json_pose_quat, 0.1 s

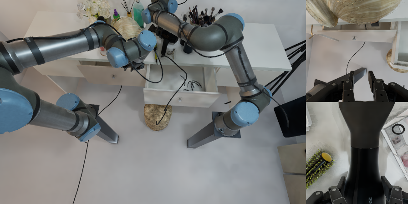R 682 -32 45, -2 -23 -97, 84 -54 11, 71. L 230 168 206, 20 37 -91, 12 -93 -35, 32. Camera -277 11 935, 39 1 -92, 6 -100 2
{"right": {"position": [0.682, -0.032, 0.045], "rotation": [0.096, 0.874, 0.472, -0.064], "gripper": 0.071}, "left": {"position": [0.230, 0.168, 0.206], "rotation": [0.186, -0.976, -0.041, -0.110], "gripper": 0.032}}

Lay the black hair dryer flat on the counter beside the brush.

{"right": {"position": [0.683, -0.031, 0.041], "rotation": [0.097, 0.874, 0.472, -0.064], "gripper": 0.030}, "left": {"rotation": [0.185, -0.976, -0.041, -0.110]}}
